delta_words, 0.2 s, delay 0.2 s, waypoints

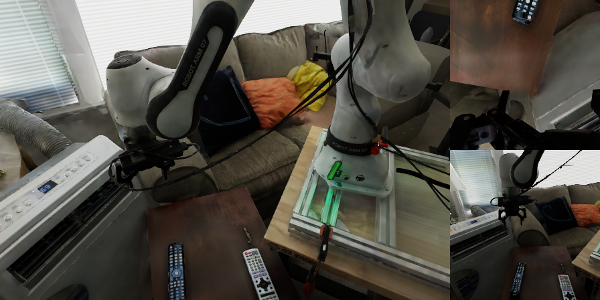R -212 525 504, -4 100 -1, -87 -4 -49, 89. Camera 765, 0 63 78, 100 0 0

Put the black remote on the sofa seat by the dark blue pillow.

R right 39 down 112 near 122 cw 7 tipright 1
